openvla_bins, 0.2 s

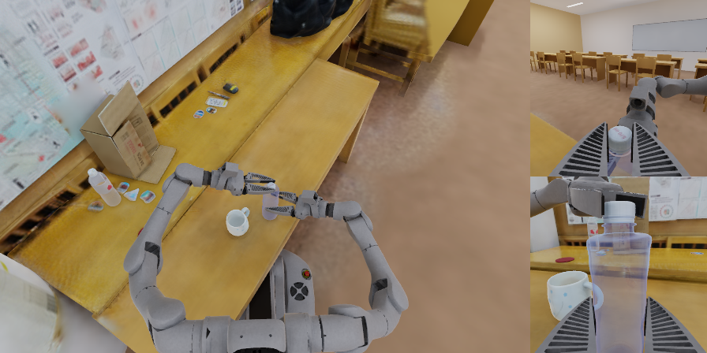R 26 106 1374, -93 -10 35, 30 -78 56, 71. L 25 36 1275, 97 12 21, 2 82 -57, 33. Camera 1304, -1 -57 -82

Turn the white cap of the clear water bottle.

128 127 128 128 126 124 101 127 128 128 129 130 134 30
